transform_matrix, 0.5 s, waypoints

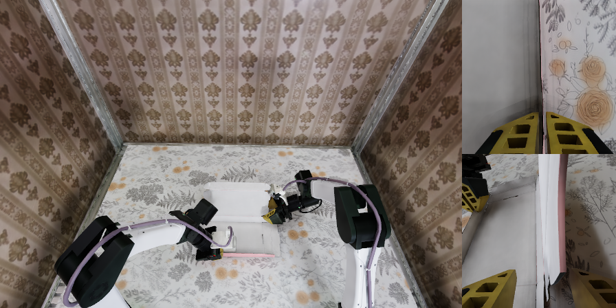R 367 -110 48, -10 89 -45, 97 -2 -24, 45. L 220 53 27, -5 -49 -87, -100 0 6, 1. Camera -81 7 856, 67 2 -74, 3 -100 0
right matrix: 0.223 0.970 -0.099 0.367 0.464 -0.016 0.886 -0.110 0.858 -0.243 -0.453 0.048; gripper: 0.045
left matrix: 0.029 -0.998 -0.049 0.220 -0.871 -0.001 -0.491 0.053 0.490 0.057 -0.870 0.027; gripper: 0.001

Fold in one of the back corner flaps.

right matrix: 0.219 0.971 -0.096 0.368 0.428 -0.007 0.904 -0.107 0.877 -0.239 -0.418 0.060; gripper: 0.046
left gripper: 0.000
